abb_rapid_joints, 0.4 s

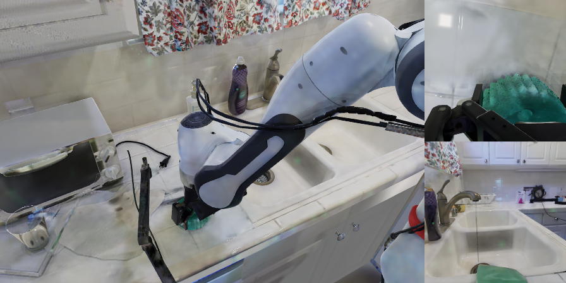R joints 23 11 36 -137 -11 146 32, 249 438 228, -1 2 -100, -58 81 2, 88. Camera -280 407 957, 77 -1 -64, -1 -100 0
MoveAbsJ [23.3,10.7,35.8,-137.2,-10.8,146.5,31.9], vmax, fine, tool0;
g_MoveTo 88.0;

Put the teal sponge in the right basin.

MoveAbsJ [23.3,10.7,35.4,-136.9,-12.3,145.6,31.8], vmax, fine, tool0;
g_MoveTo 43.7;
